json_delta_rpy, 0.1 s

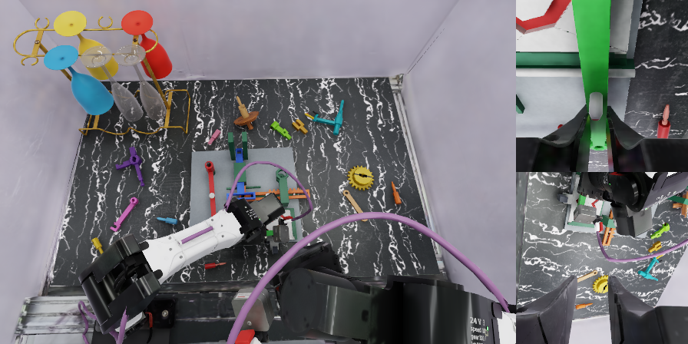R 102 -80 358, 28 43 -86, 87 27 42, 30. L 199 46 35, 4 -2 -100, -100 -2 -4, 14. Camera 73 -3 839, 37 -2 -93, -2 -100 1

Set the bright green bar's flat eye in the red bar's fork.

{"right": {"rotation": {"roll": 0.1, "pitch": -0.1, "yaw": -0.2}}, "left": {"rotation": {"roll": -0.1, "pitch": 0.1, "yaw": 0.2}, "grip": 0.00}}
